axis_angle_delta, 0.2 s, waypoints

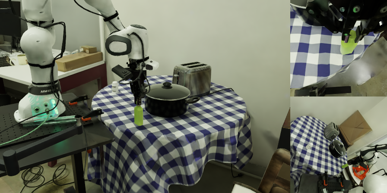R 344 -232 132, -1 2 -100, -6 -100 -2, 19. Camera -207 -1185 609, 49 79 -38, 85 -53 0

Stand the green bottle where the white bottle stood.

position: 1.4 -1.5 -1.6; rotation: -0.84 -0.44 0.30 1.4; gripper: 0.0
